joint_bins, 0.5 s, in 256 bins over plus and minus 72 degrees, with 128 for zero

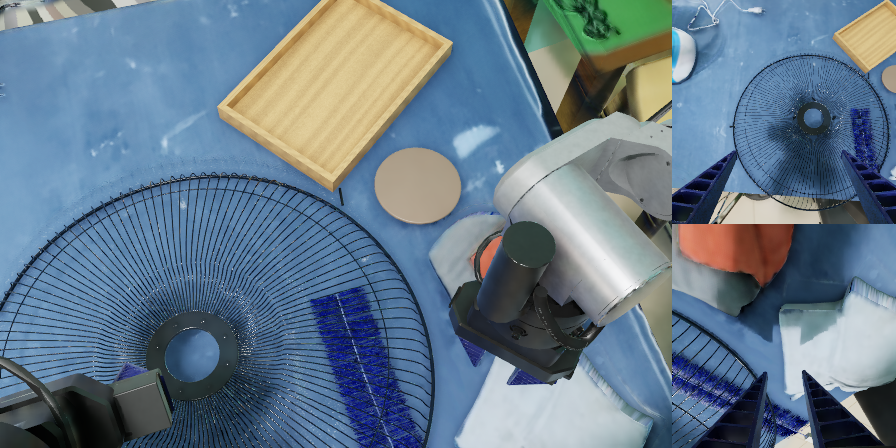R joints -62 -35 67 -117 -61 91 64, 236 -34 57, 0 0 -100, -89 -46 0, 36. L joints 35 91 60 -136 93 66 63, 349 313 320, 58 -17 -80, -25 -97 3, 103. Camera 140 220 838, 37 -24 -90, -54 -84 0

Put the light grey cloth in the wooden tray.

129 128 130 129 130 126 128 88 128 128 128 128 128 128 128 255
